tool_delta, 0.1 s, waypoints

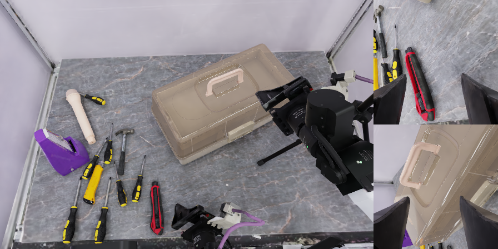R 193 540 335, -13 43 89, 63 73 -26, 64. L -4 769 113, -13 46 88, 72 65 -24, 67. Camera 842, -1 89 45, 100 1 0

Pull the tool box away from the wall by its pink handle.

R485464526502482526495 L551509484511526529505
